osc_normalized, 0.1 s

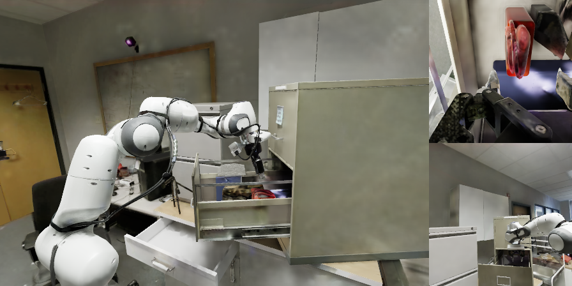R 682 -230 369, 12 -22 -97, 83 55 -2, 72. Camera -180 -550 739, 82 53 -22, 54 -84 -4

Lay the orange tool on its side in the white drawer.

[0.000, 0.000, -0.002, -0.005, 0.002, -0.004, -0.64]
